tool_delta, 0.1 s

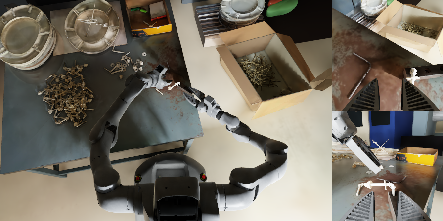R 126 1308 602, -69 23 69, 71 0 71, 42. L 2 1291 678, 41 79 45, 73 1 -68, 41. Camera 1389, 0 94 34, 100 0 0

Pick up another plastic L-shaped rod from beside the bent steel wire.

R500500500500500500501 L480476504501507498492
